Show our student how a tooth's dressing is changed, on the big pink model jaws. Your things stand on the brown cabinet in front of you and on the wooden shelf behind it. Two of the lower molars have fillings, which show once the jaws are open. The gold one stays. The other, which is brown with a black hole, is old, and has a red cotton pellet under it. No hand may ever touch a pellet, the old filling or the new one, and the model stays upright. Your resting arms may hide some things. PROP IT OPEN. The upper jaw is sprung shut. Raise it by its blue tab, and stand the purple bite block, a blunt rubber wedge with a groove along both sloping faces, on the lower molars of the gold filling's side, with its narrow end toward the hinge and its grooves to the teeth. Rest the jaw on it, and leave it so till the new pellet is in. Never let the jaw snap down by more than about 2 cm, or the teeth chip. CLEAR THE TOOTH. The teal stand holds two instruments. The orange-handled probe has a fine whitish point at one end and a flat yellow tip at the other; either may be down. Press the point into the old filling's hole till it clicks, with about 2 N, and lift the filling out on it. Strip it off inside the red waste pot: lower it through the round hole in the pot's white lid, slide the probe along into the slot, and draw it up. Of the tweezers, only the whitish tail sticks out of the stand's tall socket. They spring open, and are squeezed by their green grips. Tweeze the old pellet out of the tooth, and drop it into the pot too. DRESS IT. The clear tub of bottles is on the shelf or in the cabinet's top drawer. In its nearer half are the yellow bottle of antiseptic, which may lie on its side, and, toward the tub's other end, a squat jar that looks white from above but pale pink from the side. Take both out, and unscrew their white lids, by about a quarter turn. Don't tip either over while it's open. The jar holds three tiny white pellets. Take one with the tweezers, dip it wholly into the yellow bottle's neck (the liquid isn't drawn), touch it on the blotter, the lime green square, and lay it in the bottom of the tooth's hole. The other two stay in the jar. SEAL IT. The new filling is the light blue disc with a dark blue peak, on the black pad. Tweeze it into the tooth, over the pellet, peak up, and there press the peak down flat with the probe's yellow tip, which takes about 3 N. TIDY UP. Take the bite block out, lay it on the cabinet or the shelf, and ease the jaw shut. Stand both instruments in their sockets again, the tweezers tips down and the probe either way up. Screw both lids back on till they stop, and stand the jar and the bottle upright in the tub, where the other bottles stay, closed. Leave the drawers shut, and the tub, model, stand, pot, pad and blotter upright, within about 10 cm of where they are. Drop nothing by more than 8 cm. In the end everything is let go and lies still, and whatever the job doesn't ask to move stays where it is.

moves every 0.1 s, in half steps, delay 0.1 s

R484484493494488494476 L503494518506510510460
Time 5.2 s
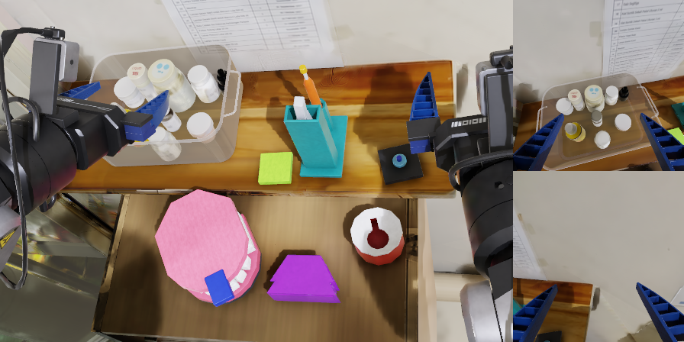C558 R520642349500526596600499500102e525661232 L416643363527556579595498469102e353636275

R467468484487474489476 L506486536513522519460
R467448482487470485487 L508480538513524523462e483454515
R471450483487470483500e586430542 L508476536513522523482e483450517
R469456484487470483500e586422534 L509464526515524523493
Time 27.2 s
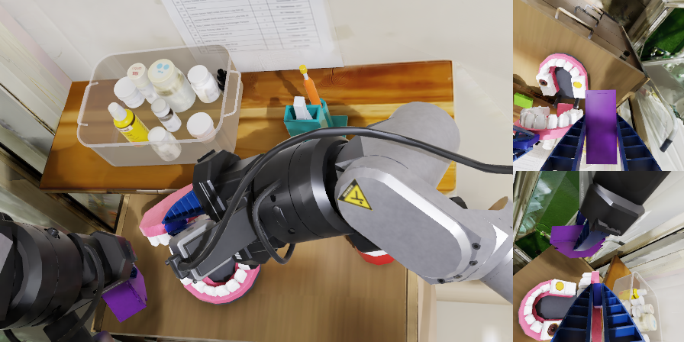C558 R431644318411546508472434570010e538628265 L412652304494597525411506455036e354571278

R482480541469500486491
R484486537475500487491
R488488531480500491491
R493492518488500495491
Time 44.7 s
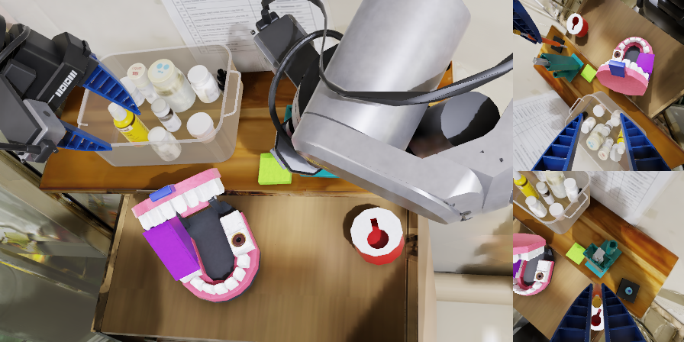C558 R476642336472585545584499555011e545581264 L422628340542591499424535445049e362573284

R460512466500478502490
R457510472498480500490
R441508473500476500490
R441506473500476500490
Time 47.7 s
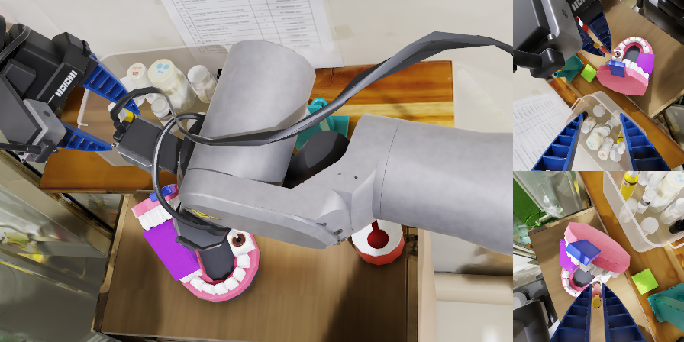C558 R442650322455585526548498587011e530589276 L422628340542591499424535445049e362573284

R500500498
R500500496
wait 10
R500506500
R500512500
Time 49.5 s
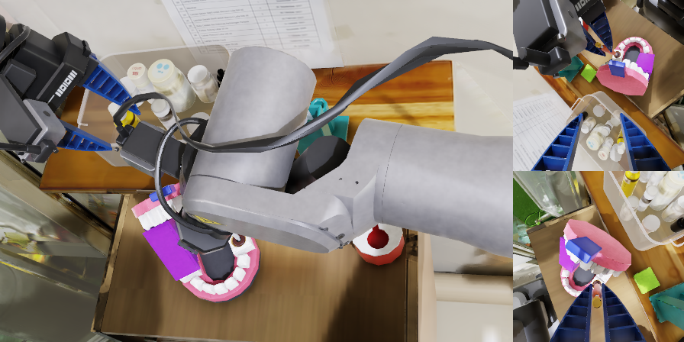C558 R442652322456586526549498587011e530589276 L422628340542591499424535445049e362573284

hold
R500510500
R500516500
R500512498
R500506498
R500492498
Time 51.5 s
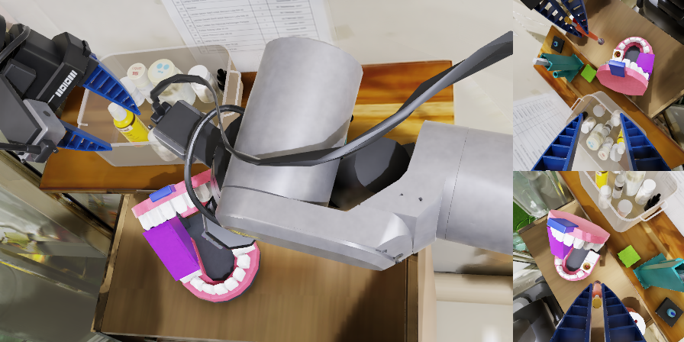C558 R456644320461586534563498577011e540584269 L422628340542591499424535445049e362573284

R544510494500514500490e529510481
R544508494500514500490e527510479
R560506495498522500490
R568506497498522498490
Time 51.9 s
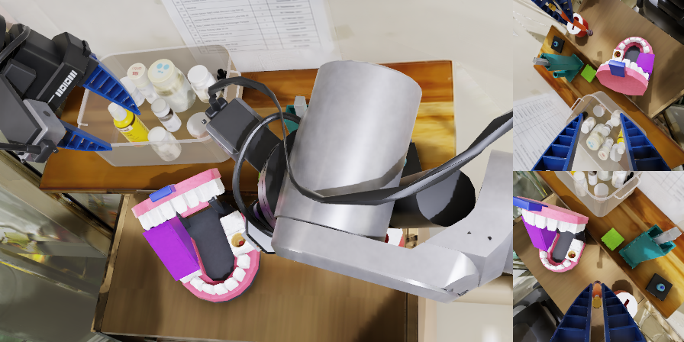C558 R468646319466586539574499567011e547584263 L422628340542591499424535445049e362573284

R544504496500514500490
R536504496500512500490
R536504496500512500490
R534504498500512500490
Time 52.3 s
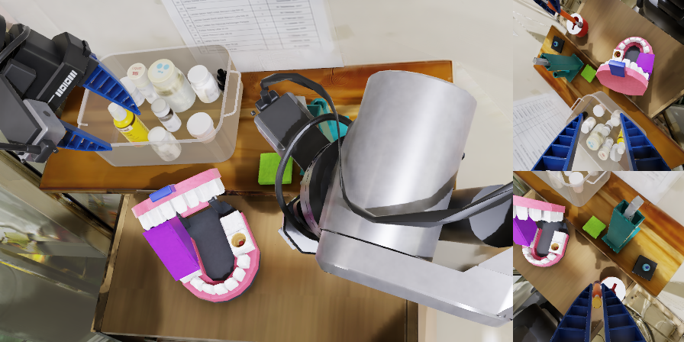C558 R478647318471586542581499558011e552583257 L422628340542591499424535445049e362573284

R526504497500510500490
R522504497500506500490
R518504497500504500490
R516502499500506500490
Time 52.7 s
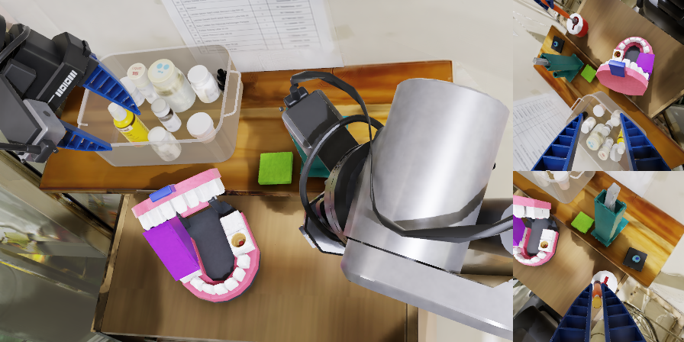C558 R483647318474586544585498553011e555583254 L422628340542591499424535445049e362573284

R514502499
R516504497500506500490
R514504497500506500490
R508504498
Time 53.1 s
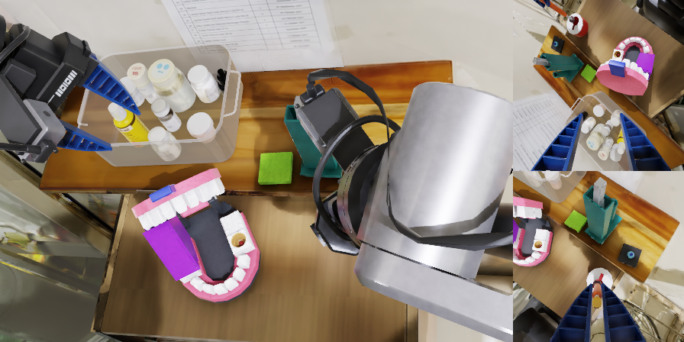C558 R486647318476586545587498549011e556583252 L422628340542591499424535445049e362573284

R504502498
hold
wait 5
R500518500
R498534500
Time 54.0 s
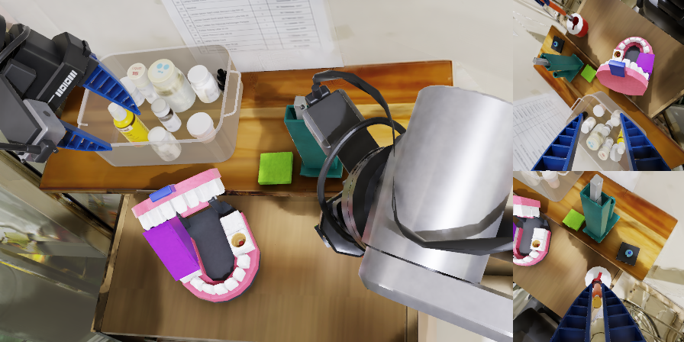C558 R487648318476586546587498549011e557583252 L422628340542591499424535445049e362573284

R498540498
R498538500
R498524510
R497510516
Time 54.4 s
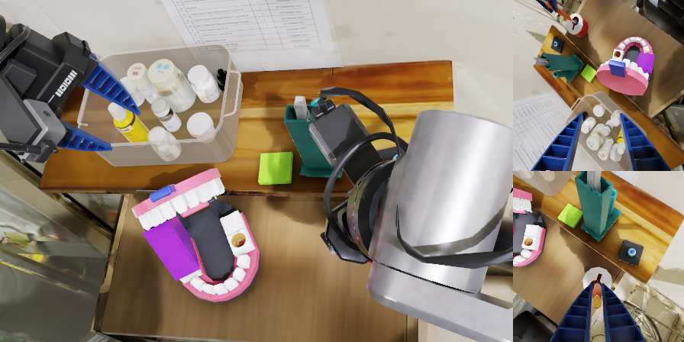C558 R487655318476586546587498549011e557586253 L422628340542591499424535445049e362573284

R495500526
R495500526
R497488516
R498478506
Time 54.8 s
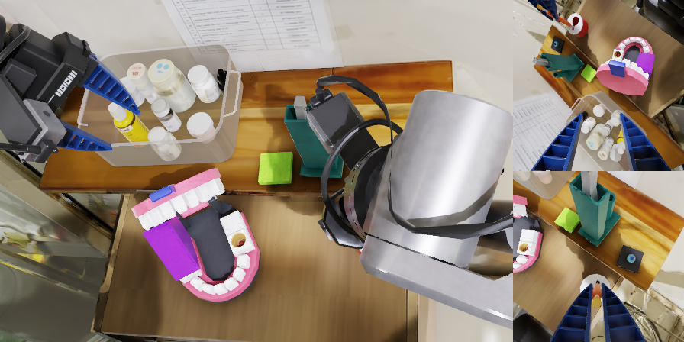C558 R486655322476586545587498549011e555587255 L422628340542591499424535445049e362573284

R498472504
R500472504
R502470504
R500470504
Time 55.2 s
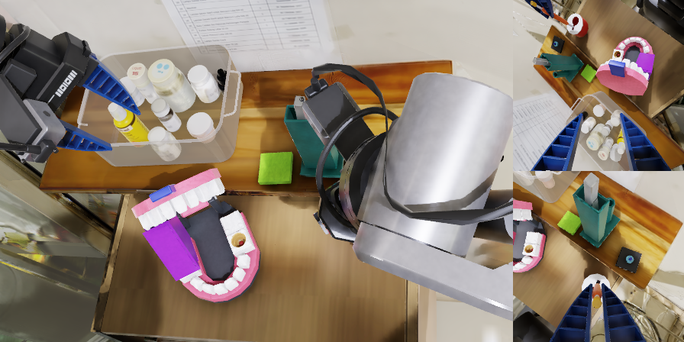C558 R486651322476586545587499549011e555585255 L422628340542591499424535445049e362573284

R500480506
R500490506
R500496502
R500496502
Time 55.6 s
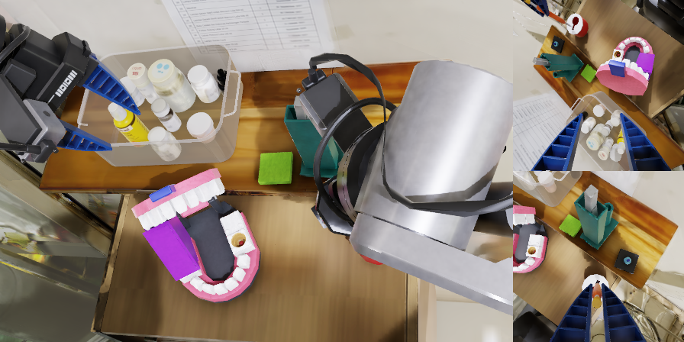C558 R486648323476586545587498549011e554584255 L422628340542591499424535445049e362573284

R500496502
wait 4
R501490528498504500490
R503480558498508500490
R499474570500508502490
R498484544
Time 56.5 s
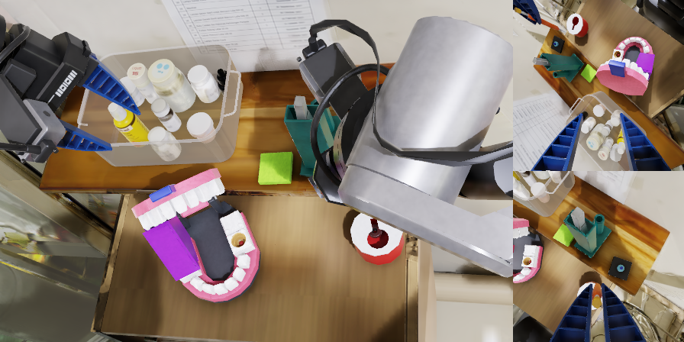C558 R486645330478586545589499546011e551584259 L422628340542591499424535445049e362573284

R492486544500508500490
R487482559500512500490
R483476567500512500490
R490486545500508500490
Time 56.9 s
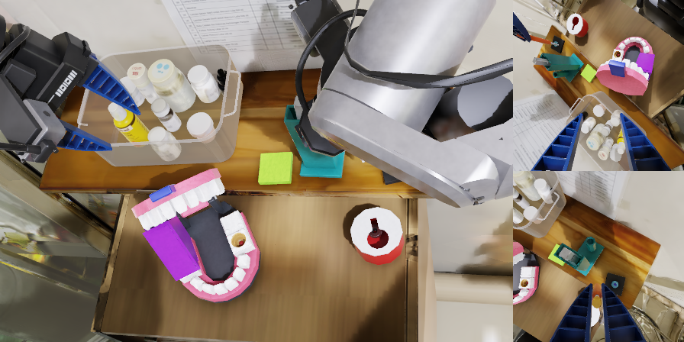C558 R485641341480586547592499540011e545584265 L422628340542591499424535445049e362573284

R484484543500508500490
R480482549500512498490
R474478549500512498490
R478484541500510500490
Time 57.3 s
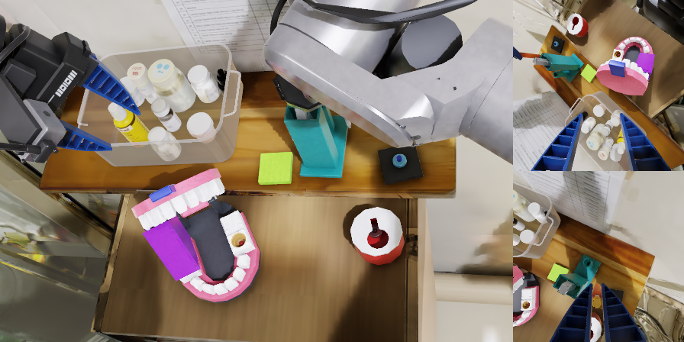C558 R481637351484586548595499533011e536582271 L422628340542591499424535445049e362573284

R487492525e472480509
R487498515500506498490e474480505
R485496515500508498490
R479498513500506500490
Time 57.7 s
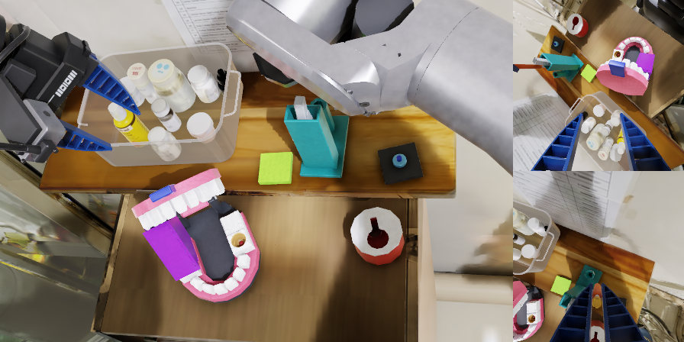C558 R478635356487586549596500527011e528579274 L422628340542591499424535445049e362573284

R485500511500506498490
R486500509
R486500507500504500490
R488500507e482486501
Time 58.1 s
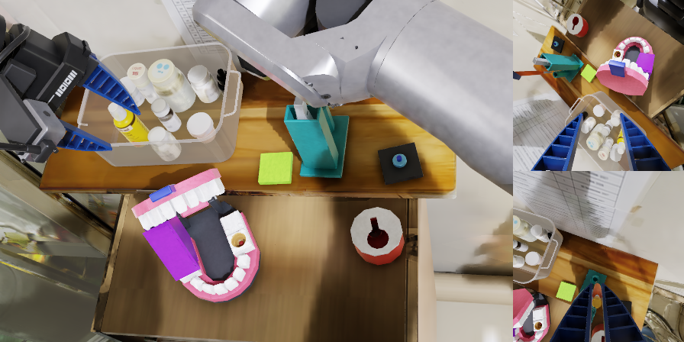C558 R474635358489586549597500523011e523579276 L422628340542591499424535445049e362573284

R490500508500504498490e480484501
R494498508
R494502504
R498502500
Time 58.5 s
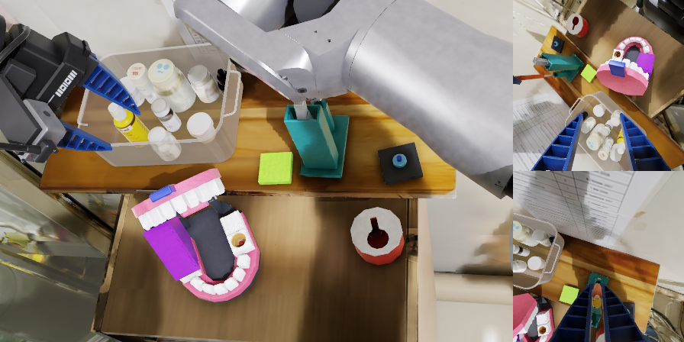C558 R472634359490586549598499521011e520577277 L422628340542591499424535445049e362573284

R500502500
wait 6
R502516500
R504532500498502500490
R504548496
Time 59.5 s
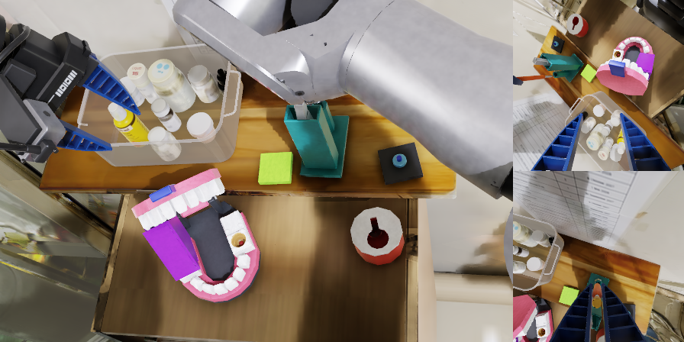C558 R472636360490586549598499521011e520578277 L422628340542591499424535445049e362573284

R502548498
R500538496
R500530498
R500526498
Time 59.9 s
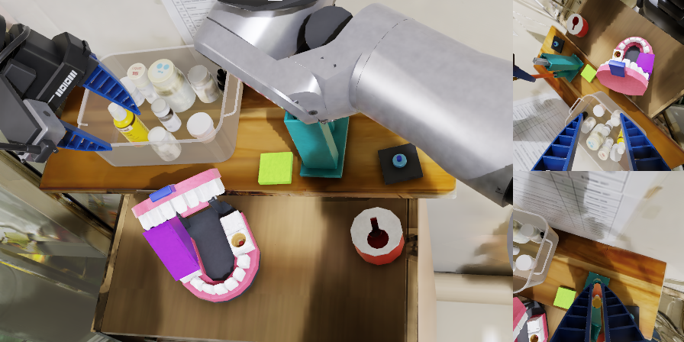C558 R473644360491587549598499520011e521581277 L422628340542591499424535445049e362573284

R500526498
R500522498
R498520498
R498518498
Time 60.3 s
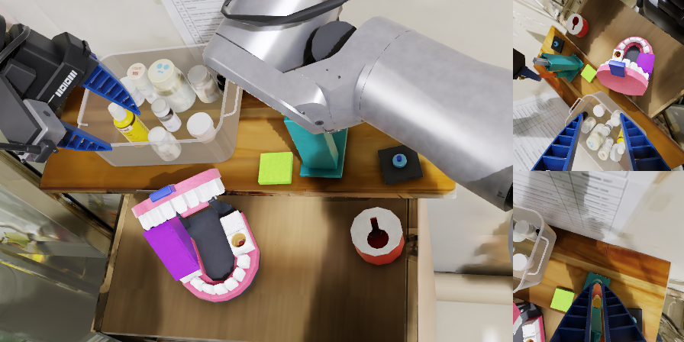C558 R473648360491587549598499520011e521582278 L422628340542591499424535445049e362573284

R500518498
R500518498
R500514498
R500508498
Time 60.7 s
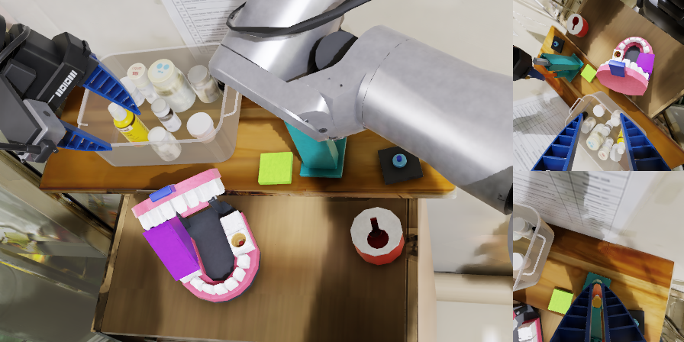C558 R473650360491587549598499520011e522584278 L422628340542591499424535445049e362573284

R498504498
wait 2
R500502498500500500514 L502490510498484498495
R500502498500500500514 L505480520496468494495
R503476484500500500510 L505476522496468494500
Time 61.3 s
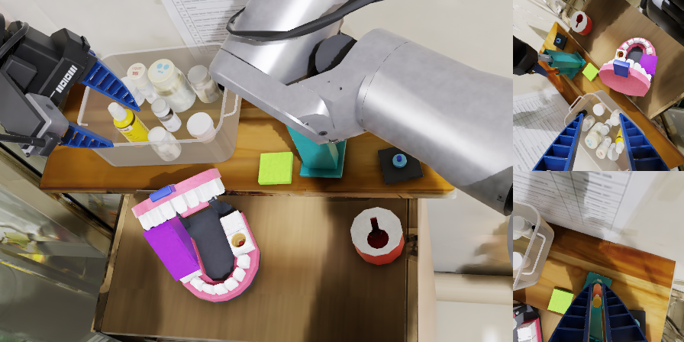C558 R473651359491587549598499520018e522583278 L423627341543590501429535439046e362572283

R507448472 L503476520494470494500
R503446478 L503482514496478496500
R500472492 L505482514496476496500
R500494496 L505478520494468496500
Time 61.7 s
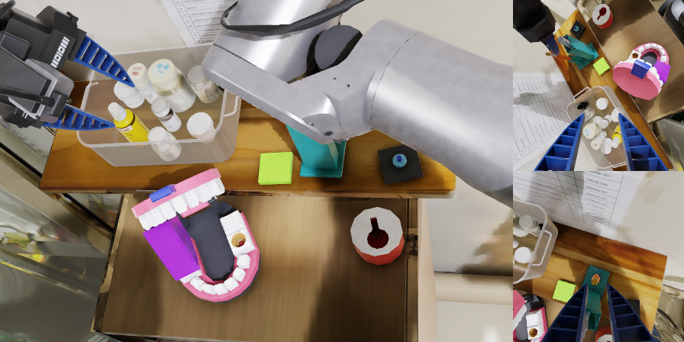C558 R474644355491587549598499520023e524580276 L423623345546589507445534424045e363571283

R498496498 L505478522494466494500
L505480522494466494500
L503484520494466494500
R500496500 L505486520496466496500e498504502
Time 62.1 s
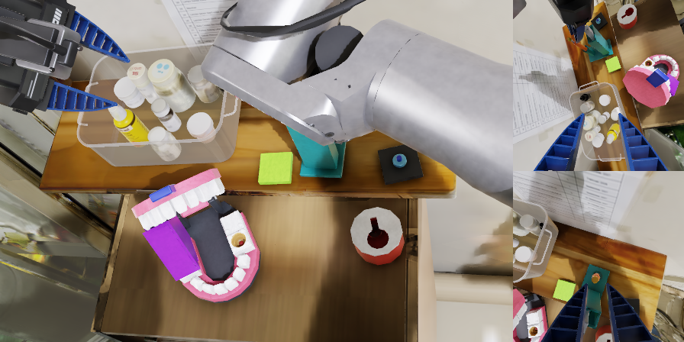C558 R474644355491587549598499520023e525580276 L425618349547587514467532411045e364569282

L503494520494466496500e496508502
L507500516494466492500
L505508516494464494500
L501510516494466496500
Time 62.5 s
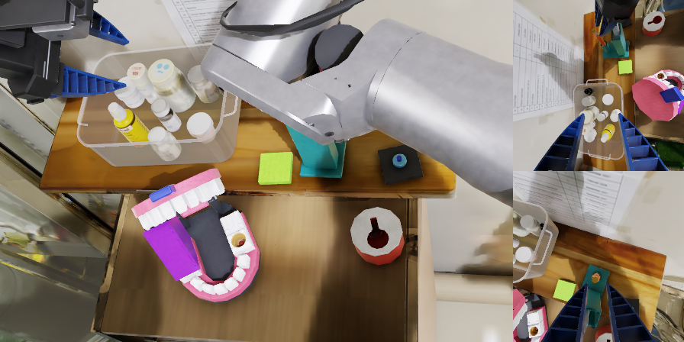C558 R474644355491587549598499520023e525580276 L426617353546586522494528404045e364569282

L501518516494466496500
L501526514494466494500e490516504
L499532512494466494500e488520507
L501532512494466494500
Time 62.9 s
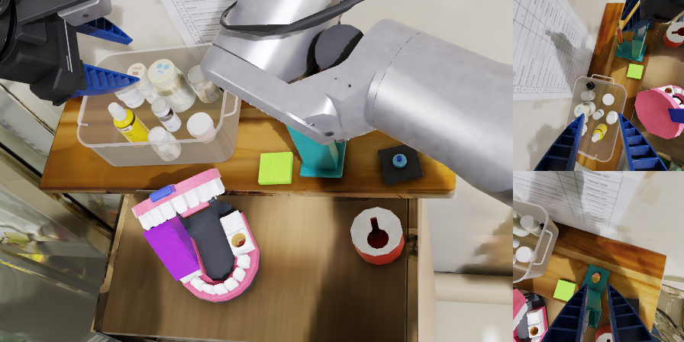C558 R474644355491587549598499520023e525580276 L427621356542586530520523405045e363570282

L502538510494468494500
L500546510494466496500
Re500490496 L498552508492466496500
Re500490496 L500552508492466496500e498522510
